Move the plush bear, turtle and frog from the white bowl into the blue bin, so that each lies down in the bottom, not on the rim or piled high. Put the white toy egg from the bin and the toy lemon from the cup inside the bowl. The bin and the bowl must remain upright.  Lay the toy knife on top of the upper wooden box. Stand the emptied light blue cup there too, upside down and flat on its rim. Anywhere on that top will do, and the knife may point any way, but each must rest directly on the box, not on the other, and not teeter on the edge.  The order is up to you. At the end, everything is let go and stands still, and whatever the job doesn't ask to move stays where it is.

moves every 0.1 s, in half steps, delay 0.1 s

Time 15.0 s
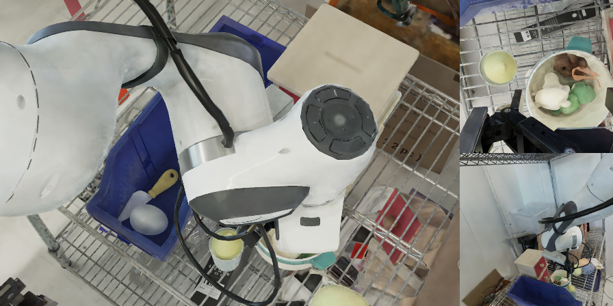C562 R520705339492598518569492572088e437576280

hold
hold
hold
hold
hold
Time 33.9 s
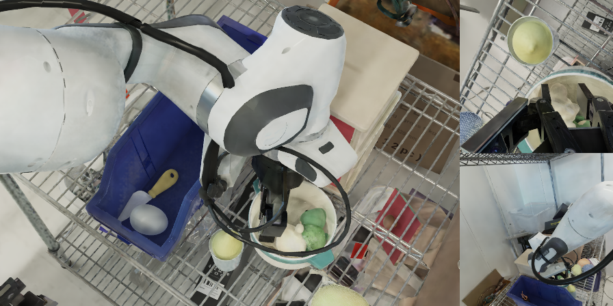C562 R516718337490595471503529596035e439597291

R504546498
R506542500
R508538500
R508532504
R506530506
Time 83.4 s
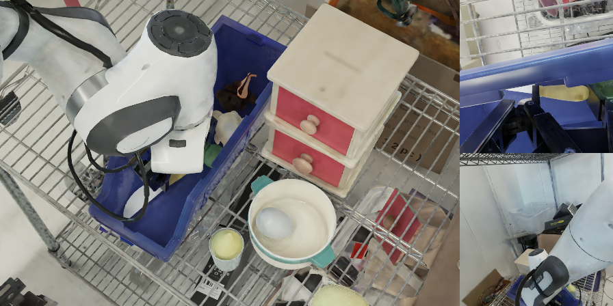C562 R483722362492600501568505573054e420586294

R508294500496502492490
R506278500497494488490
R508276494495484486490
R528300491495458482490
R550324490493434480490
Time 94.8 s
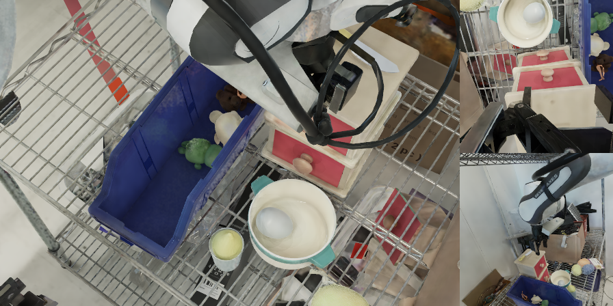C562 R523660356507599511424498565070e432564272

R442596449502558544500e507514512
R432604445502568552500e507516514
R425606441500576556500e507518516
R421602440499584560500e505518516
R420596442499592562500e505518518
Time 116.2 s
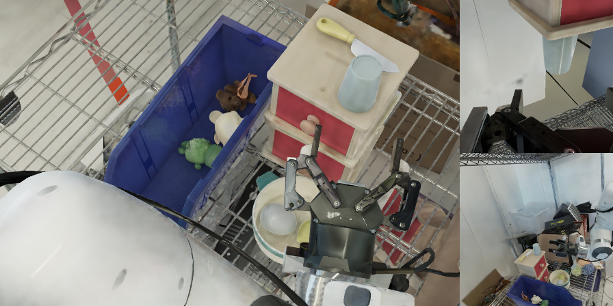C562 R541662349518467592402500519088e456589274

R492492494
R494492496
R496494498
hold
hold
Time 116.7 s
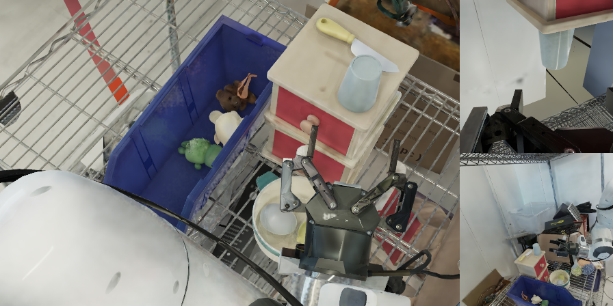C562 R540660348519466592402500520088e455588273

R504504500
R506504500
R506504500
R504504500
R504502502
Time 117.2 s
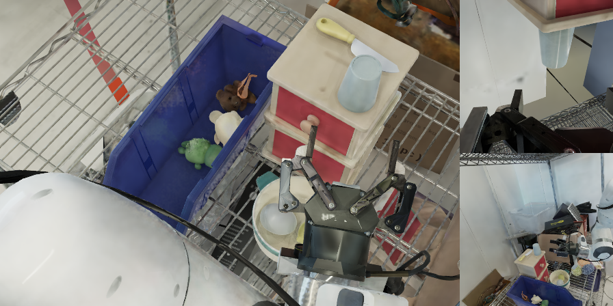C562 R540660347519466592402500520088e455587273

R502502504
R502502504
R502502504
R502502504
R502502504
R502504502
R502504502
R502504502
R502504502
R502506502
R502506502
R502504500
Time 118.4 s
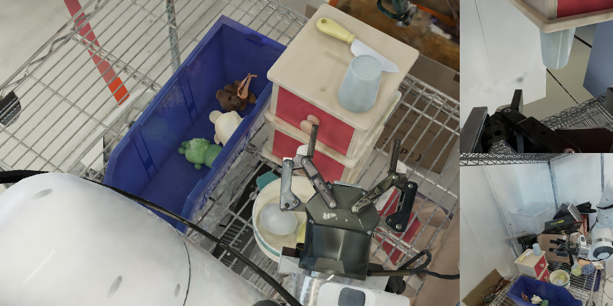C562 R540660348519466592402500520088e455587273

done
